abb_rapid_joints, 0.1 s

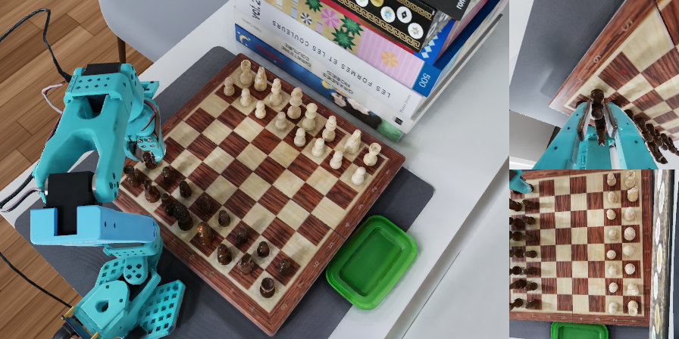R joints -45 -15 34 72 -89, 114 101 54, 2 -1 -100, 69 -73 2, 11. Camera -4 -174 548, 33 30 -89, 66 -75 -1
MoveAbsJ [-45.3,-15.2,34.4,72.1,-89.3], vmax, fine, tool0;
g_MoveTo 10.6;

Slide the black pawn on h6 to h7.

MoveAbsJ [-45.2,-15.1,35.2,71.3,-89.7], vmax, fine, tool0;
g_MoveTo 5.4;
